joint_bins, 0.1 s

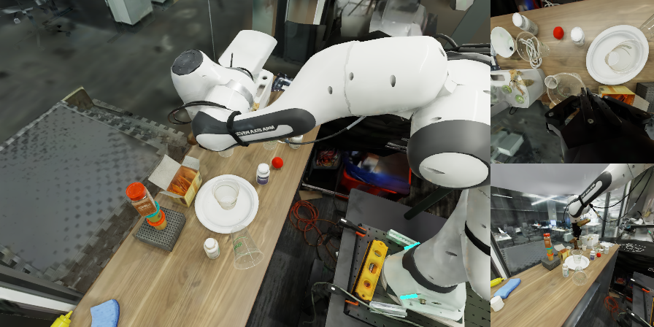R joints 3 28 -7 -92 -12 119 2, 683 -85 190, 0 -22 -98, 2 98 -22, 2. Camera 387 364 835, 23 -52 -82, -91 -41 0

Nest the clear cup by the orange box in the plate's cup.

131 123 128 126 128 125 130 8
